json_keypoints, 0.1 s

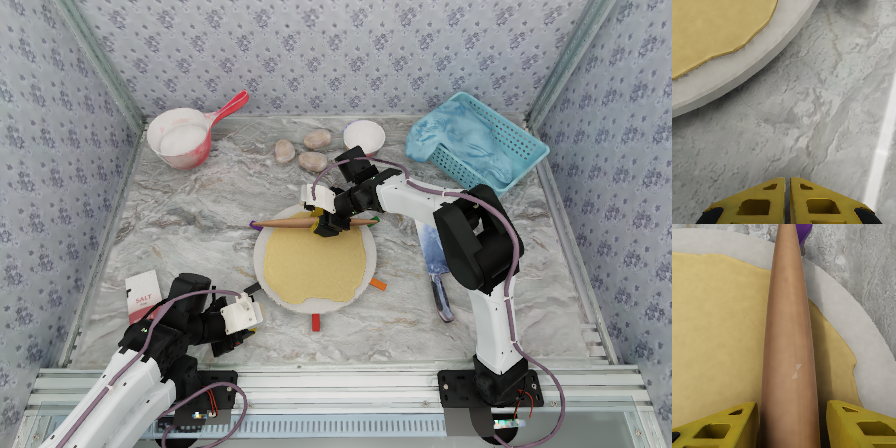R 364 51 55, 3 71 -71, 100 1 5, 33. L 126 184 27, 29 -57 -77, -93 -34 -10, 0. Camera -113 -3 857, 50 0 -86, 0 -100 -1
{"right": {"points": [360.4, -33.4, 139.3, 337.4, 51.1, 53.1, 390.3, 51.8, 56.0]}, "left": {"points": [91.4, 251.5, 119.2, 117.1, 180.1, 25.7, 135.8, 186.9, 27.7]}}

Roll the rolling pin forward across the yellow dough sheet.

{"right": {"points": [373.1, -34.0, 134.8, 348.3, 48.7, 47.7, 399.3, 50.2, 49.5]}, "left": {"points": [94.5, 252.6, 118.8, 127.1, 181.8, 27.0, 145.3, 189.6, 29.6]}}
